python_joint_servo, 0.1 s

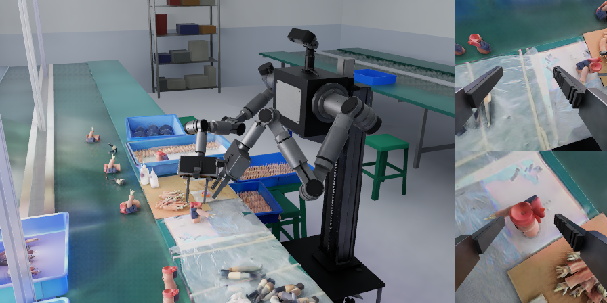R joints 152 -110 -106 -41 25 77 -35, 518 75 84, 26 49 -83, 88 -47 0, 63. L joints -128 -74 123 -123 -26 112 -32, 517 313 229, 52 -15 -84, -25 -97 1, 62. Camera 943 1614 869, -32 -88 -34, -94 34 0
right.servo_j([2.646, -1.921, -1.857, -0.721, 0.430, 1.343, -0.607])
right.gripper.move(0.063)
left.servo_j([-2.235, -1.286, 2.148, -2.138, -0.454, 1.947, -0.566])
left.gripper.move(0.062)

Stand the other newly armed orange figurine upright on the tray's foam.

right.servo_j([2.644, -1.949, -1.801, -0.661, 0.380, 1.299, -0.644])
left.gripper.move(0.061)
